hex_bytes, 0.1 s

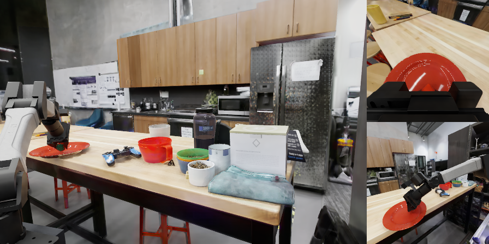R -590 248 988, -22 61 76, 96 1 27, 35. Camera 279, -1 15 99, 100 4 0

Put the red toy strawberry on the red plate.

8047FE7FE800800800AA3
